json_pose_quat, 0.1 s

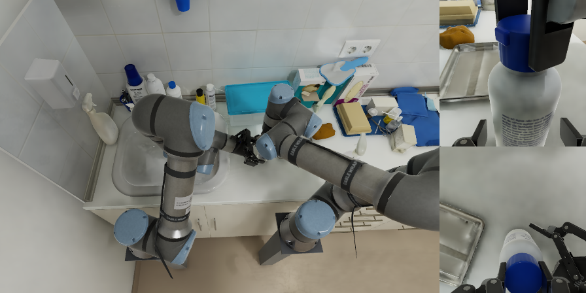R 344 -206 135, 0 -1 -100, -40 92 -1, 37. L 345 -202 39, -7 -87 -49, -100 8 0, 77. Camera -195 12 1015, 52 -1 -85, -4 -100 -1
{"right": {"position": [0.344, -0.206, 0.135], "rotation": [0.002, 0.204, -0.979, 0.003], "gripper": 0.037}, "left": {"position": [0.345, -0.202, 0.039], "rotation": [0.373, 0.584, -0.634, 0.343], "gripper": 0.077}}

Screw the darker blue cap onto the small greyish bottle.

{"right": {"gripper": 0.000}, "left": {"position": [0.346, -0.185, 0.049], "rotation": [0.374, 0.583, -0.635, 0.343], "gripper": 0.078}}
